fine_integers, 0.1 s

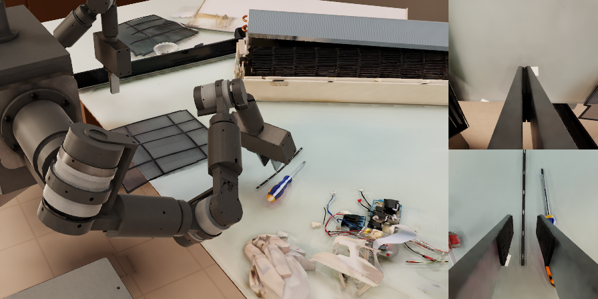R 539 -153 56, 45 17 -88, 37 -93 1, 26. L 363 419 50, -4 0 -100, 5 -100 0, 0. Camera -180 -1076 898, 44 70 -57, 85 -53 0
53909,-15267,5611,-29091,-5620,-7466,2635,36337,41851,5041,-31369,-839,645,0

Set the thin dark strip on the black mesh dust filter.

52477,-15634,2683,-29154,-5555,-7386,2590,36363,41868,5058,-31366,-862,654,0
